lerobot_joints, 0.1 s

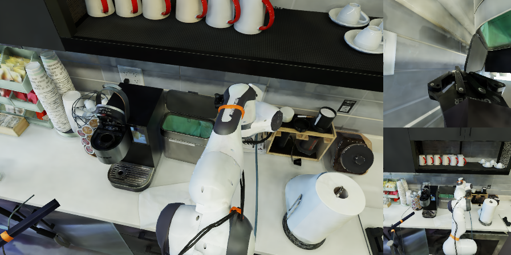R joints 9 41 -18 -68 86 129 -95, 893 87 310, 64 65 -40, -71 70 1, 0. Camera 94 3 1029, 63 16 -76, 25 -97 1
{"j1.pos": 8.9, "j2.pos": 41.3, "j3.pos": -18.2, "j4.pos": -67.5, "j5.pos": 86.1, "j6.pos": 129.2, "j7.pos": -94.6, "grip.pos": 0}

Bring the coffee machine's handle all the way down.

{"j1.pos": 11.7, "j2.pos": 30.4, "j3.pos": -18.1, "j4.pos": -82.6, "j5.pos": 85.9, "j6.pos": 131.9, "j7.pos": -99.3, "grip.pos": 0}
